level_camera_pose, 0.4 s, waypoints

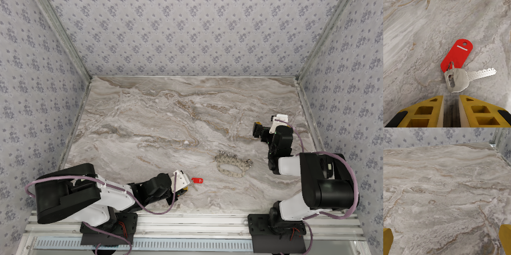R 334 782 496, 14 38 91, 99 -1 -14, 93. L -33 858 263, 66 63 41, 47 7 -88, 11. Camera 871, 0 85 53, 100 0 0
R583695374514538591599499486093 L492715316566563541547507412011

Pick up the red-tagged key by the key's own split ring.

L494712317578546542547502412010
